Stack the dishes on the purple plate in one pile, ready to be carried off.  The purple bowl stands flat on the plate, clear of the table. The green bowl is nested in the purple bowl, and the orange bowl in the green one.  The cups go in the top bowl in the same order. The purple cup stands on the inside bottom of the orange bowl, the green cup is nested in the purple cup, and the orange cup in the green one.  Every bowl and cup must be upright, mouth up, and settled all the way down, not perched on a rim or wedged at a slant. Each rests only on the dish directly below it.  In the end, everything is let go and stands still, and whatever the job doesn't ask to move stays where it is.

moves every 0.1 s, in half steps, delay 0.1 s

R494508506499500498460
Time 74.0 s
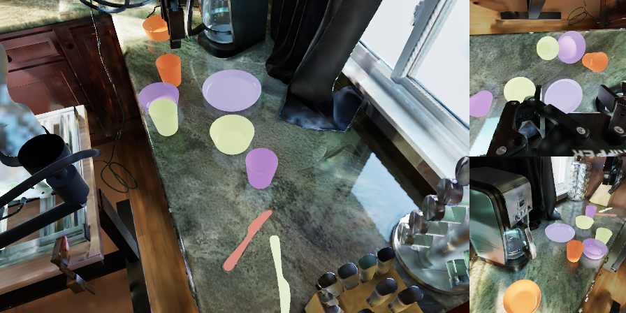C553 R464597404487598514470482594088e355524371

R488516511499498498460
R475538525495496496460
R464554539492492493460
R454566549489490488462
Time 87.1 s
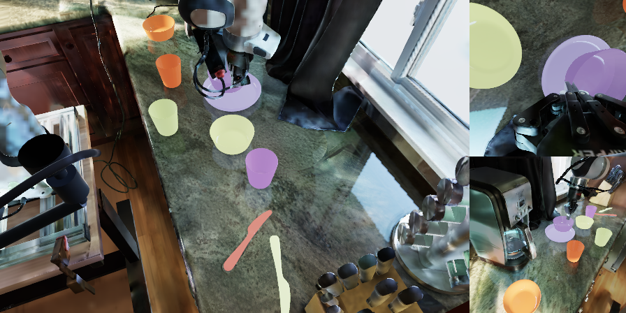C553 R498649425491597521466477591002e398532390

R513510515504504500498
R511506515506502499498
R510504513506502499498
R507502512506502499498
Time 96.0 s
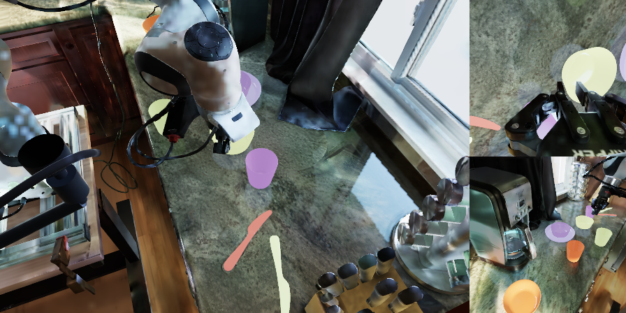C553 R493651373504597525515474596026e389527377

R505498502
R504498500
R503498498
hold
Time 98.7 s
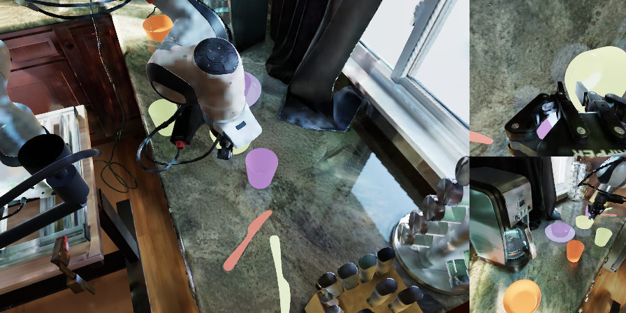C553 R495660376504597524515476596026e396530379

R496498498
R497496499
R498494501
R498494501
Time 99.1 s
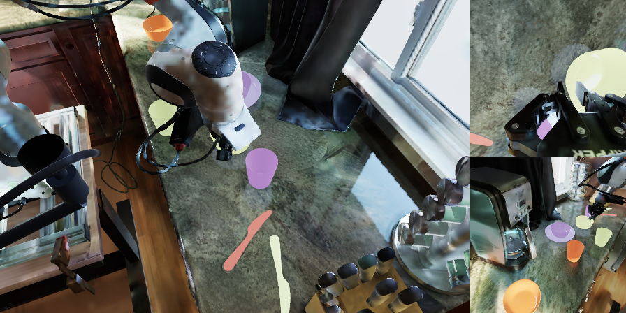C553 R494660376504597524515475596026e396530379

R498494501
R498496501
hold
hold
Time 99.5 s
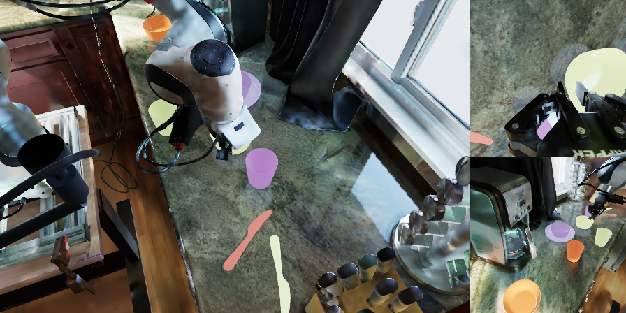C553 R494660376504597525514475596026e395530379

hold
hold
R500500500498500501474
R500500500498500501474
R500500500498500501478
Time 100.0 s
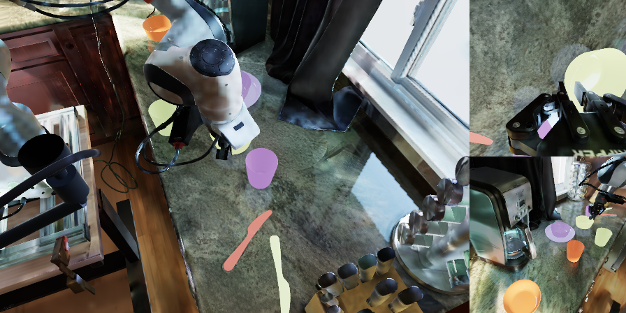C553 R494660376504597525514475596018e395530379

R500500500498500501488
hold
hold
hold
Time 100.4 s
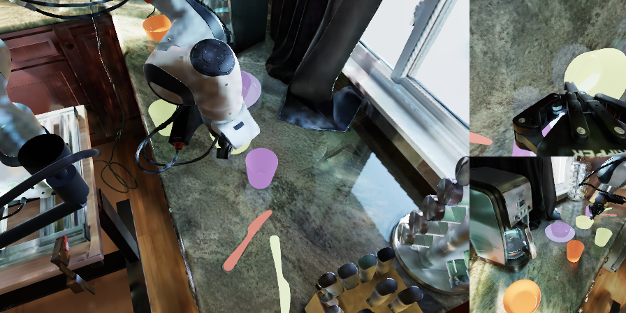C553 R494660376504597525514475596002e395530379

hold
hold
hold
hold
hold
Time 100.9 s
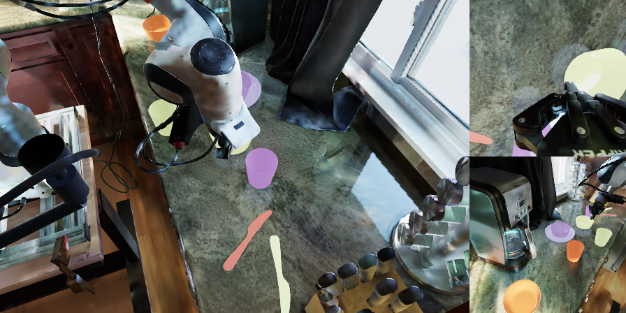C553 R494660376504597524514475596002e395529379

R500490500
R500478500
R501452511501498502498
R502428524503496501498
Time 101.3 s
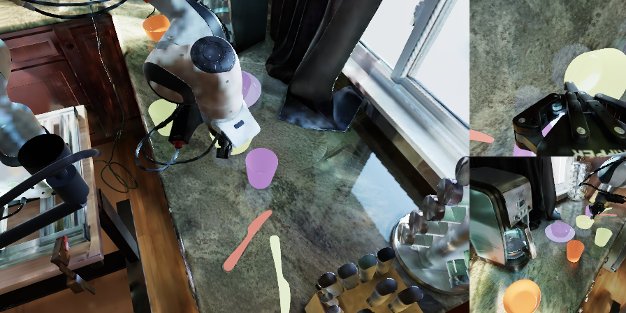C553 R494658376504597523514477596002e393529379

R504418551503490501498
R505418573505486502498
R502442561504488502498
R499468539504492502498
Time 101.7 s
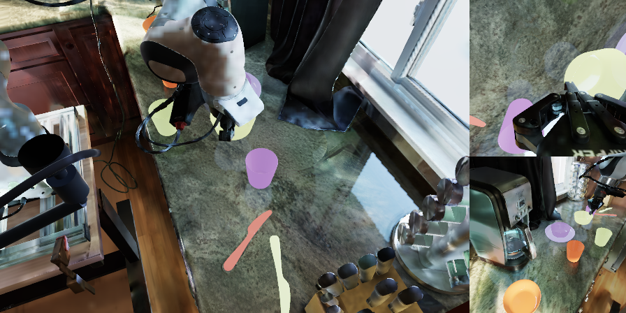C553 R496648382504597524510476597002e389527378

R497488515502496503498
R497498502
R496498500
R496498500
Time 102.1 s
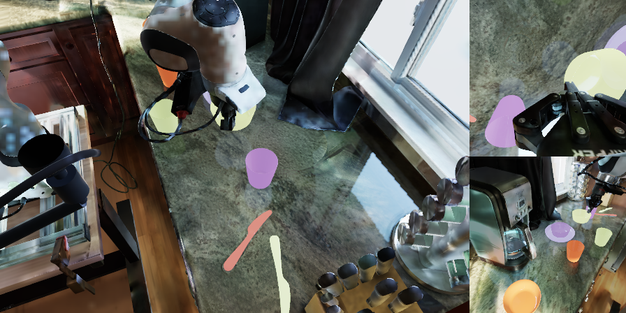C553 R496646385504597524508476597002e387527378

hold
hold
R502498496
R502500496
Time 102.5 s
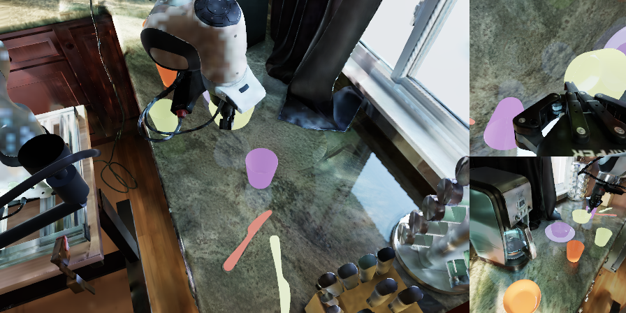C553 R495645386502597525508475597002e387527378

R502502496
R502504499
R502504499
R503504501
R503504501
hold
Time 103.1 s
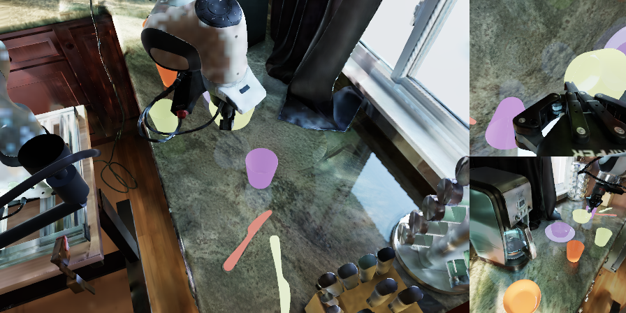C553 R495645385502597525508475597002e388527378

hold
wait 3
R500490509
R503482517500496500498
R504474544500490500498
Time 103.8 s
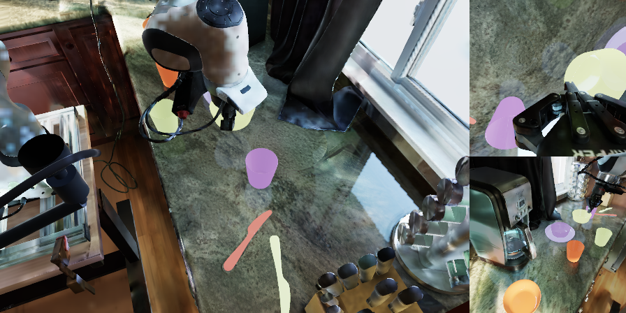C553 R496645385502597524508475597002e388527379

R506468568500484500498
R506470588500476500498
R506474596500472500498
R507480597498468501498
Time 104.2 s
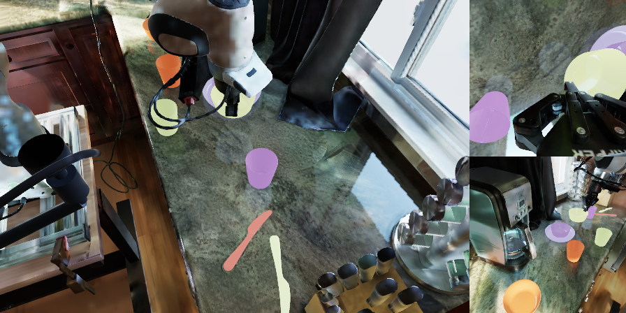C553 R497641395500597526500474597002e388527380

R509486594498466501498
R513492592497464502498
R514496586497466502498
R512500562497474502498
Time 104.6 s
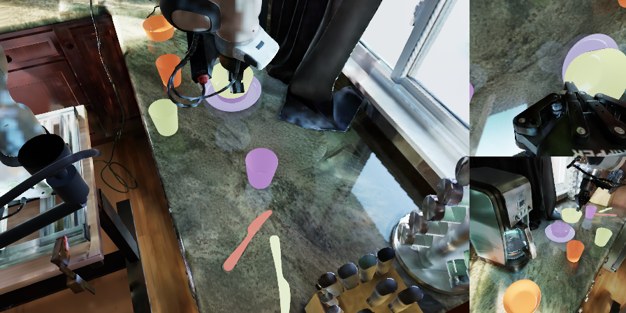C553 R498638410496597526484474595002e390528383

R511502551498480501498
R509504543498482501498
R508504542498484501498
R507504540498488501498
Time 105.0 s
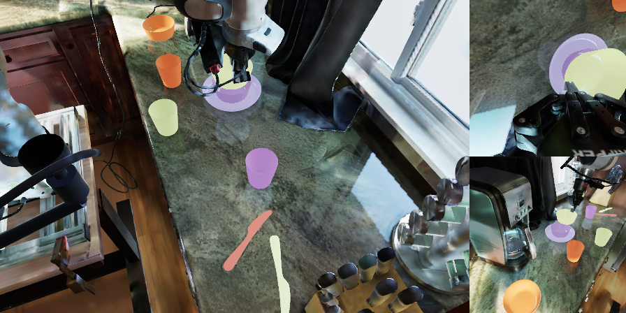C553 R500639419493597525473474593002e394530386

R504504532498490501498
R503508526498492501498
R502510520498494501498
R501512518
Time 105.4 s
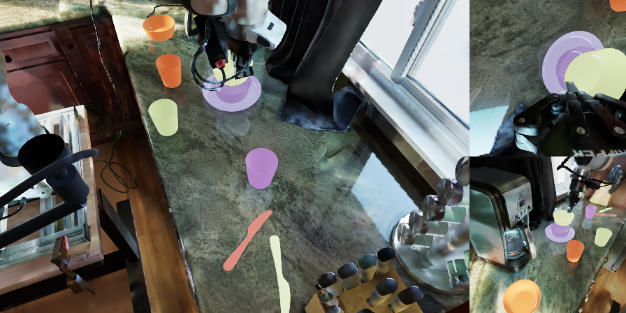C553 R500639423492597524469475592002e396530388

R501512518
R502514520499496498498
R501512518
R502508515
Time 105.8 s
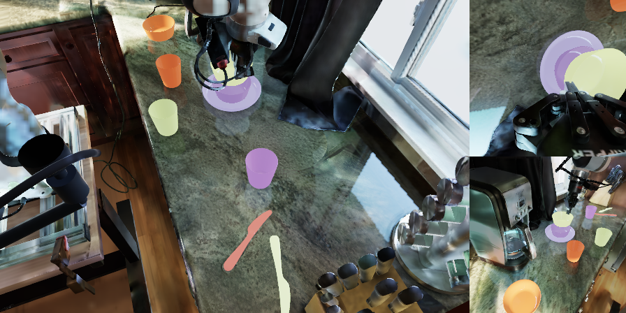C553 R500641425491597524468475591002e397531388

R504504511
R507502508
R507502508
R506504506
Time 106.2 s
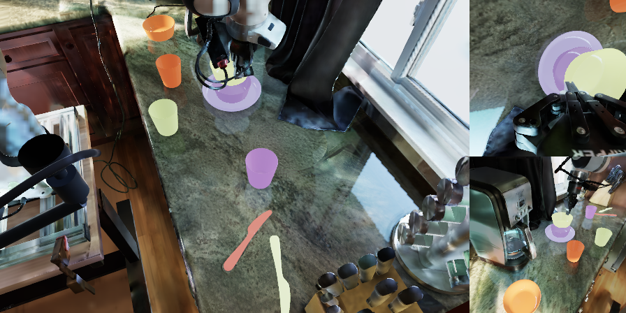C553 R500641426490597523467475591002e397531389

R505504504
R503504501
hold
hold
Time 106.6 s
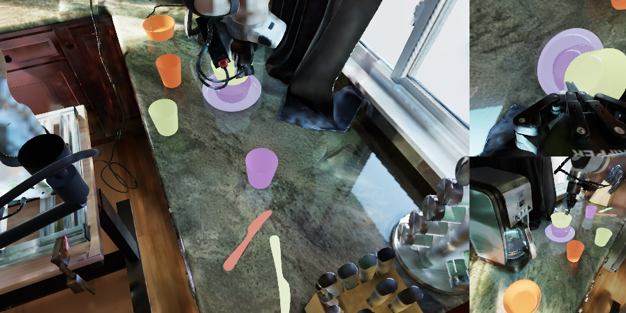C553 R501642427492597523467475591002e397531389

hold
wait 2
R496522498
R495540496
R495542496
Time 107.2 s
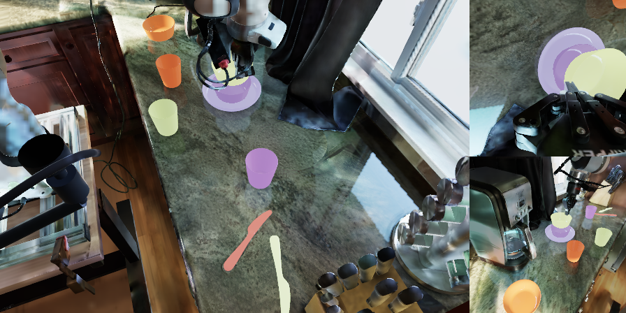C553 R501643426492597523467476591002e398532389

R497544499
R499540503
R498534505
R498530505
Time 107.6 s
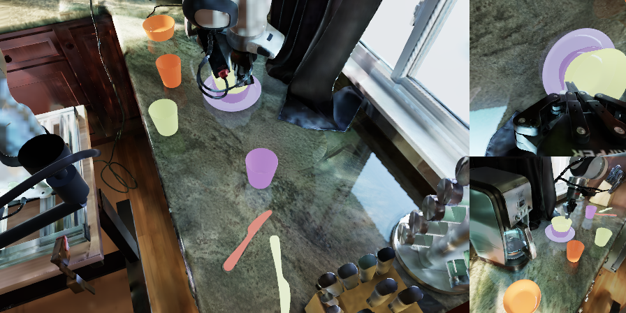C553 R501649425492597522467477591002e400533390

R498522505
R498520505
R498518505
R498518505
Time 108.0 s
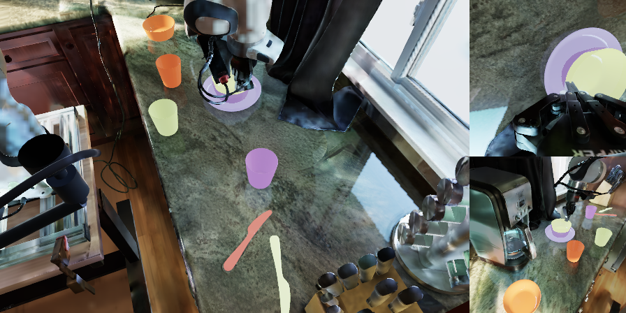C553 R501653425492597521467477592002e401534391

R498518505
R498514505
R498508504
R498504504
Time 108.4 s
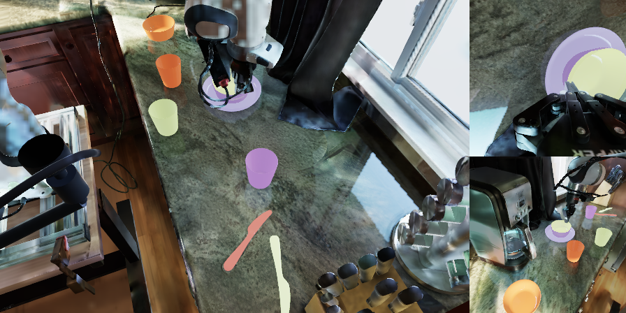C553 R500656425492597521467477591002e402534392

R498500504
R498500505
R498500505
hold
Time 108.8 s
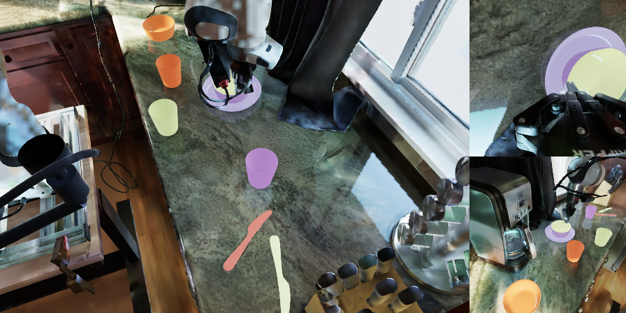C553 R500656426492597522467476591002e403534392

hold
hold
hold
hold
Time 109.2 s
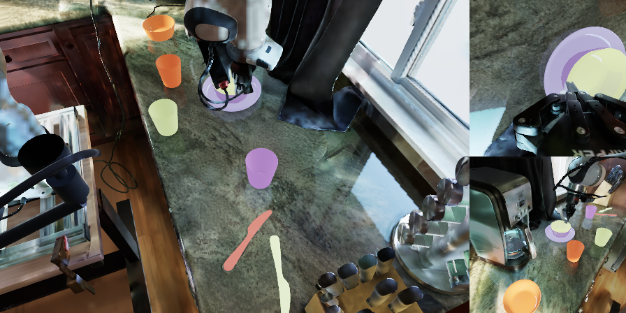C553 R500656426492597523467475591002e403534392

hold
R500498500500500500525
R499498498500500500525
R499498498500500500521
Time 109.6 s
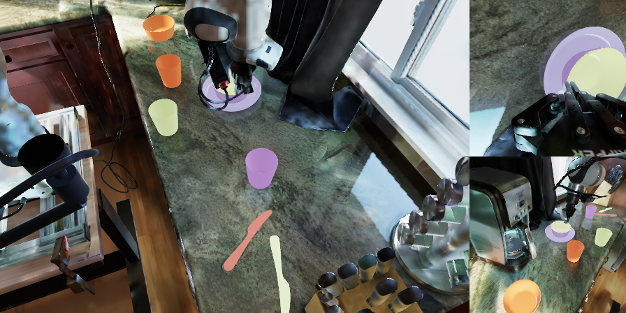C553 R500656426492597523467475591010e403534392

R499496498500500500512
R500486500
R500476500
R491448505
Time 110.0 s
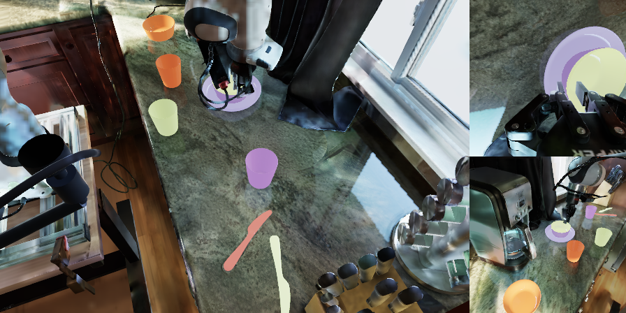C553 R500656426492597523467475591027e402534391

R483424507
R459418521
R434422530497502506500
R413442538495504507500
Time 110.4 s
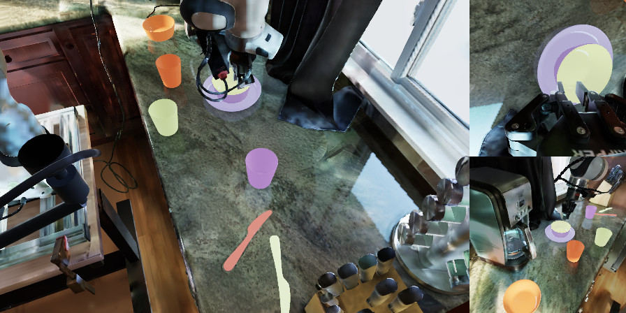C553 R500647428494596526466474590027e398532390

R402458542494504506500
R396474543494506506500
R396480540493506504500
R401486540493508504500
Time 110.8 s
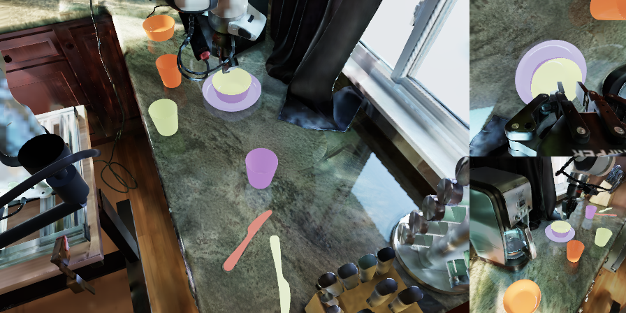C553 R488641437492596526467473590027e389528388

R406490542494510501500
R413494545493510499500
R414496547495510498500
R417498549495510498500
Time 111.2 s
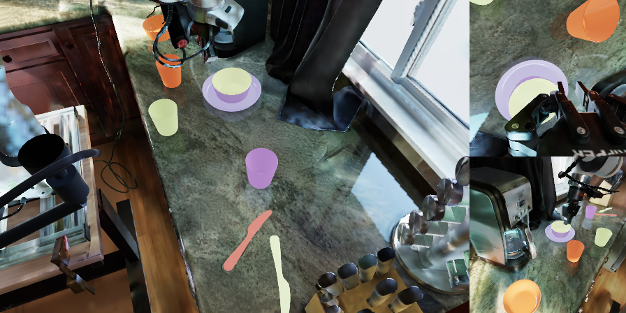C553 R475640445491596526470472591027e381526386

R418500551495510498500
R422502553495510498500
R424502557495510498500
R428502559495510498500
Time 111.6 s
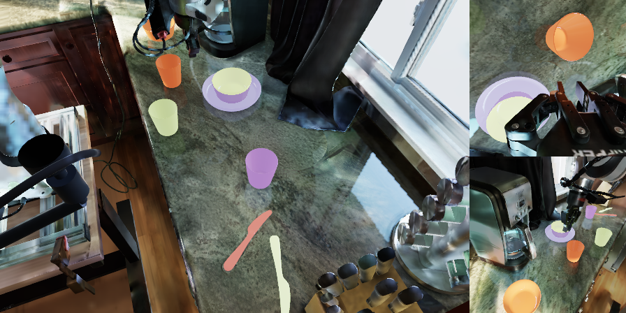C553 R463641456492596526473473592027e375524385

R430504563496512498500
R433504565496512498500
R436504566497512499500
R439504571497510499500
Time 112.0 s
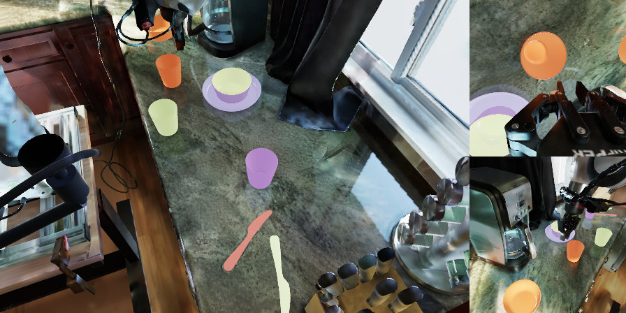C553 R454642465493597525476474593027e373524386

R442504572497510499500
R445506577498510501500
R449510580498510501500
R452514582498510501500
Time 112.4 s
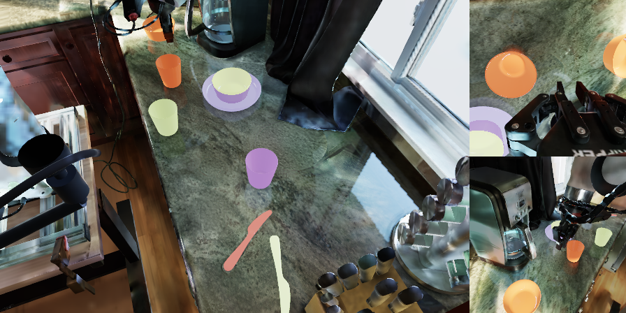C553 R443642477495597526479474594027e372524388

R457516586498510501500
R459518590497510502500
R465518593497510502500
R480514571496508500500
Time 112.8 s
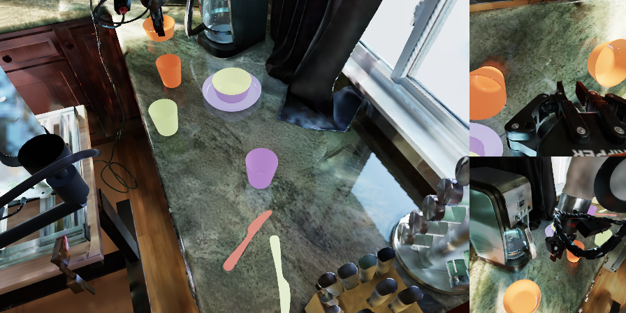C553 R435644489495596526482473595027e373525391

R485516566496506500500
R488516560496506500500
R486516561497506502500
R490514552
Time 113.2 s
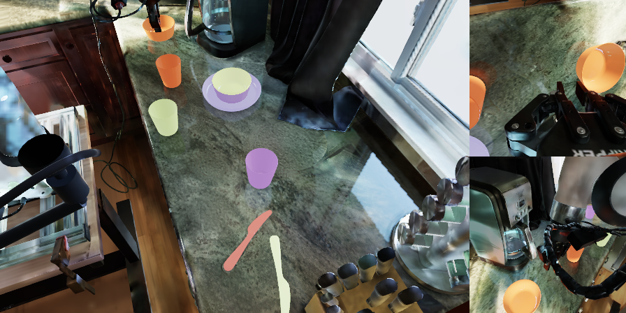C553 R432646496496597526483474595027e375526395

R492514546
R495516540
R496516534
R495516532
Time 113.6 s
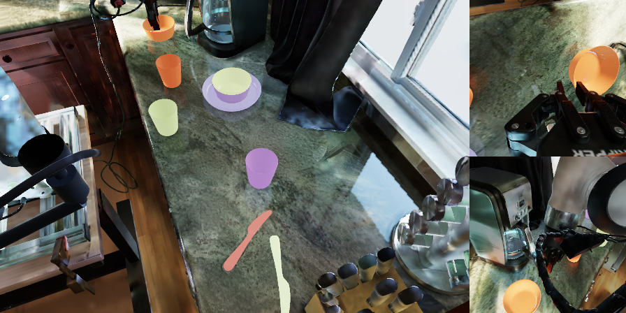C553 R430647501495596526484474595027e377527397

R496516530
R496514530
R496514530
R497512527
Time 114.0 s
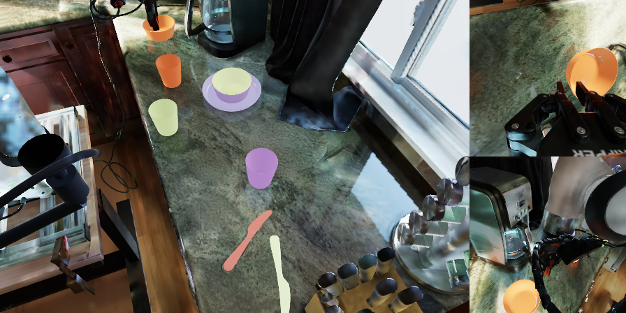C553 R429649503495596526484474595027e378527400

R499510523
R502508520
R504506516
R503504514
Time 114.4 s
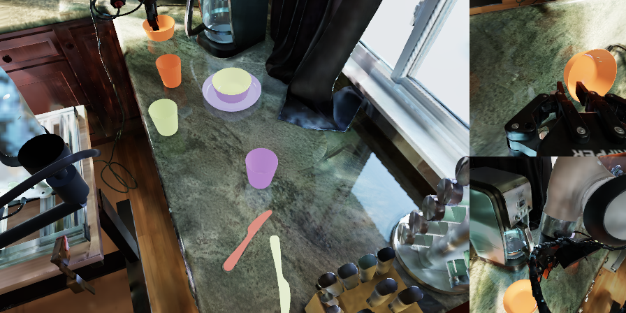C553 R429650505495596526484474595027e379528401

R502504512
R502504512
R501504511
R502504508
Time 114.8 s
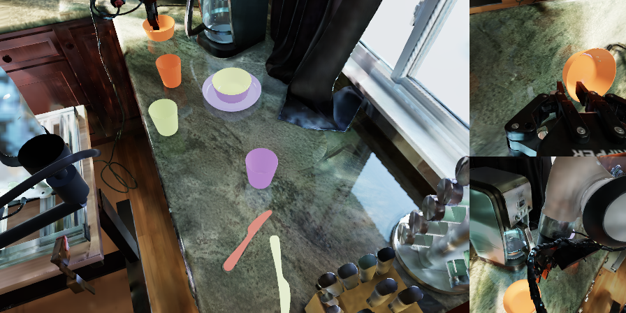C553 R429650506496597525485474595027e380528401

R504502502
R503500498
R502500495
R500498496
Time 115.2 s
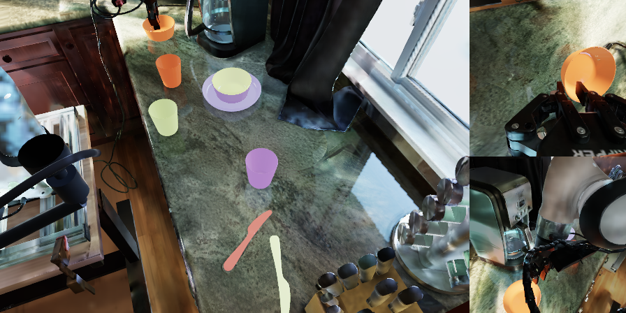C553 R429651507496597525485475596027e380529402

R497498495
R497498495
R497498495
R497498495
R497498495
R498498497
R498498497
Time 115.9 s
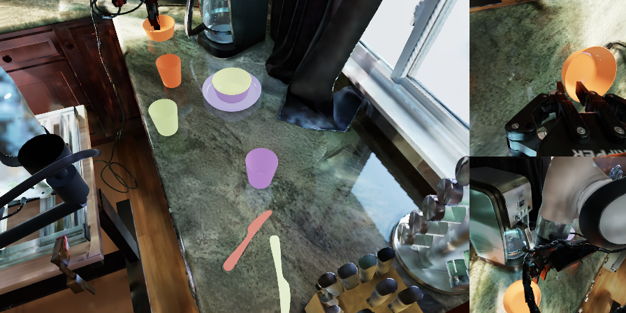C553 R429651507496597525486475596027e380529402

R499496498
R499496498
R499496498
hold
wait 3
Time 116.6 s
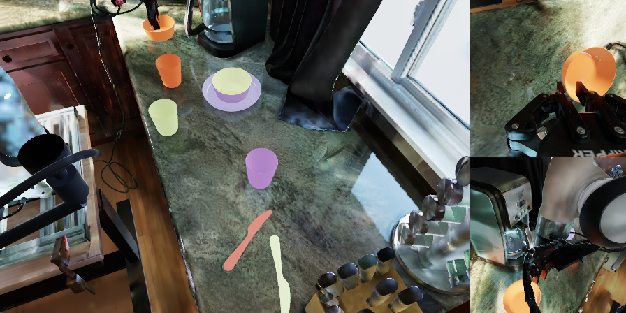C553 R429650506495597525485475596027e380529402

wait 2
R499516503
R498528505
R499538510
R499542514
R503542517
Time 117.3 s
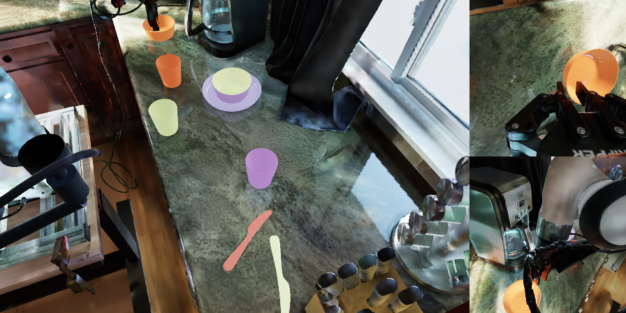C553 R428653506494597523485476596027e381529403

R506532519
R507530521504502495500
R507528521504502495500
R507528521504504495500
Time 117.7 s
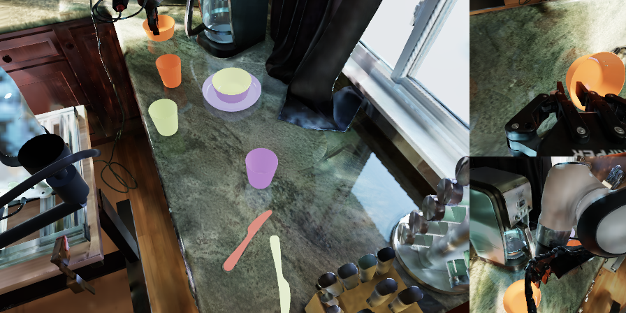C553 R427656506494597523485477596027e382530405

R507530521505504497500
R509526520505504497500
R508520518505504497500
R507516517505504497500
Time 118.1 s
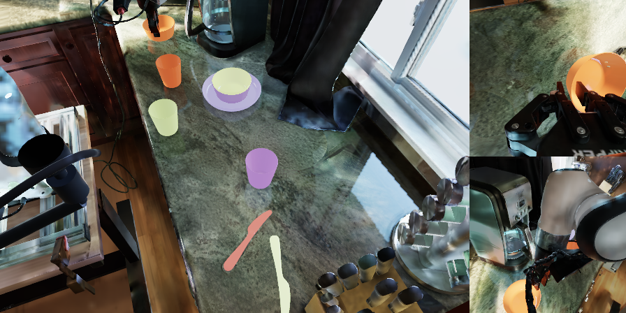C553 R427658507494597523485477596027e383531406

R507512517505504497500
R507512517
R507512517
R505512513
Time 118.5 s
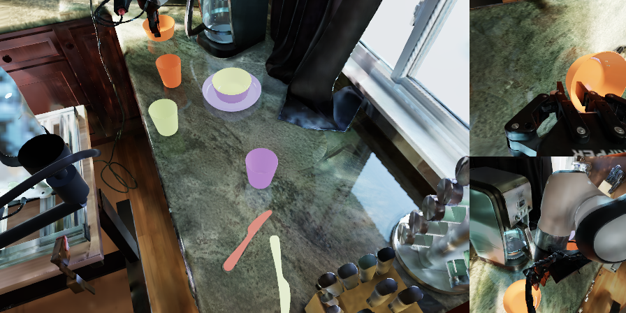C553 R428658508495597524485476596027e384531406

R502508508
R503504505
hold
hold
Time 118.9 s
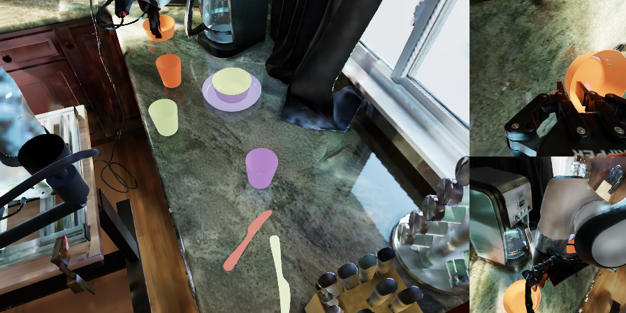C553 R428660509496597525486475596027e385532408

hold
hold
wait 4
R499500498498498501474
R499500498498498501474
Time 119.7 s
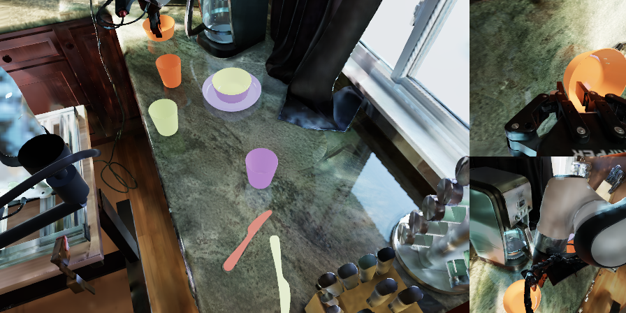C553 R429660509496597525486474596023e385532408

R499500498498500501477
R498500497498500501487
hold
hold
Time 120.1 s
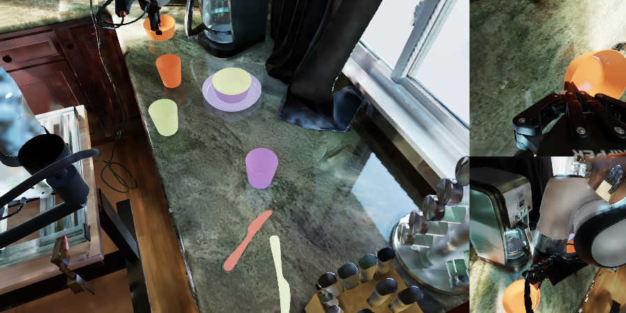C553 R429660509497597525486474596002e385532408

hold
hold
hold
hold
hold
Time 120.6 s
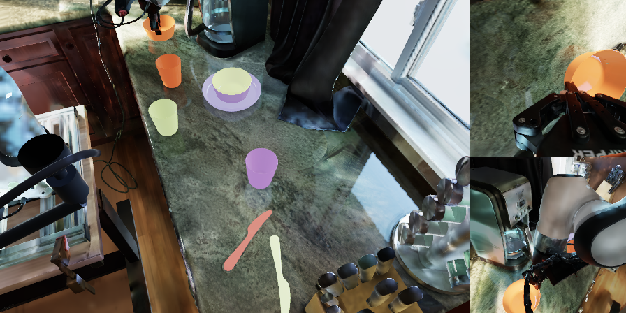C553 R429660509496597525486475596002e385532408

hold
R499490498
R499478498
R501450497
R501422497
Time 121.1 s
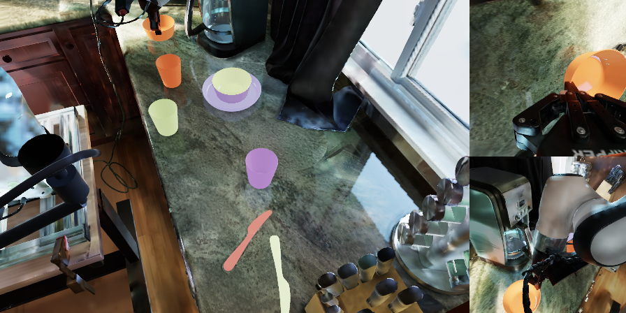C553 R428659509495597524486475596002e384531407

R502384495
R501358490
R504344482
R504340475
